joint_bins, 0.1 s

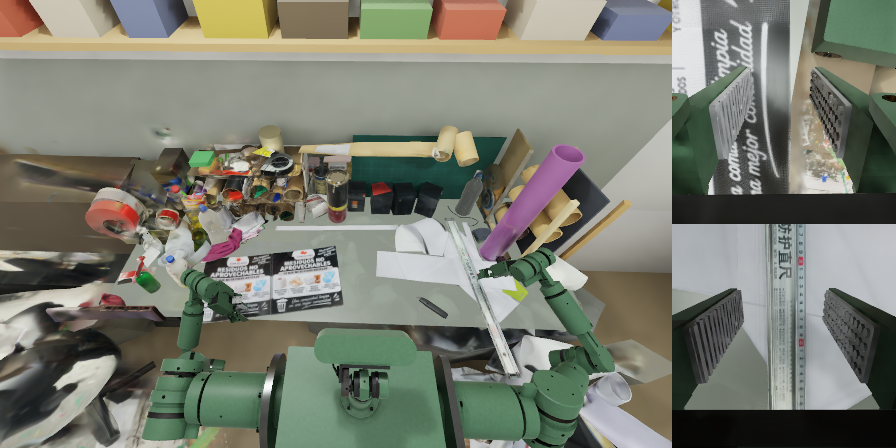R joints 149 -41 45 93 62 -94 -155, 507 -546 114, 32 3 -95, 10 -99 0, 54. L joints -100 -74 93 -128 -40 127 53, 347 435 34, 4 -25 -97, -99 -17 0, 40. Camera -90 38 1190, 62 3 -79, 4 -100 -1

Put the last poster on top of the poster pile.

128 128 128 128 128 128 128 168 130 128 129 129 130 125 130 111
